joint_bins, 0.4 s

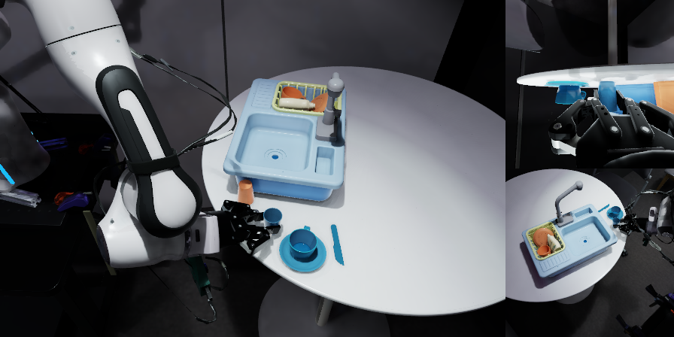R joints -18 43 -16 -115 115 114 -151, 635 -217 30, 83 41 -38, -43 90 1, 37. Camera 589 -720 686, 1 72 -70, 100 -2 0

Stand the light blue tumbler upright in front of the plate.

127 127 128 127 127 126 127 192
